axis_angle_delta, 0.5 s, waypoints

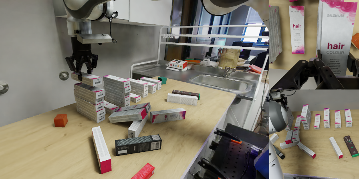R 700 256 190, 0 0 -100, -5 100 0, 45. Camera 135 569 365, 62 -70 -35, -75 -66 2

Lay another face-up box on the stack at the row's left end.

position: -0.4 -0.2 -2.1; rotation: 0.80 -0.45 0.39 0.2; gripper: 0.6
